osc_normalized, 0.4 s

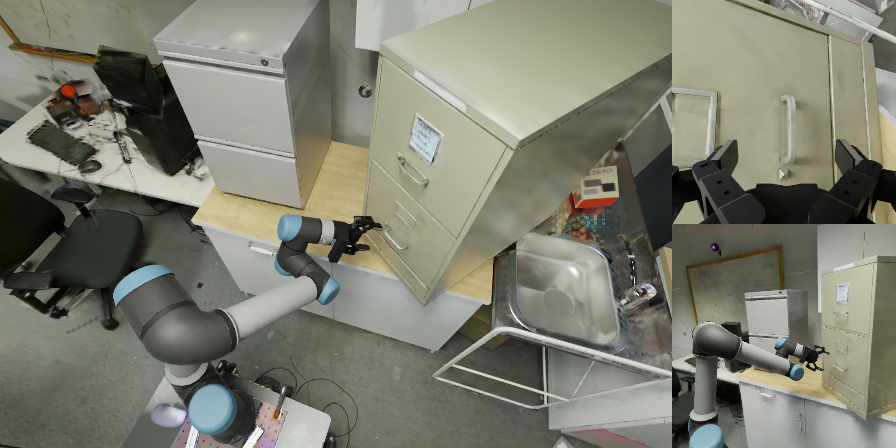R 588 -268 261, 45 -79 -43, -38 27 -89, 85. Camera 20 -354 1150, 53 20 -82, 35 -94 0

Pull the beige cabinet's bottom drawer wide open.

[0.022, -0.034, -0.063, 0.000, 0.000, 0.000, -1.00]
